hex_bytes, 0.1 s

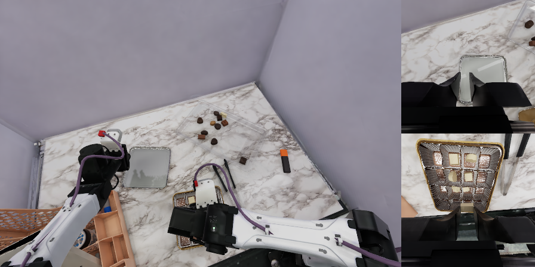R 20 652 60, -8 94 32, 97 0 23, 32. L -301 660 308, 1 53 85, 100 0 -1, 26. Camera 756, 0 85 52, 100 1 0

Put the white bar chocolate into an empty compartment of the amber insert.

7C77FE81A803807800FFF800800800800800800B21
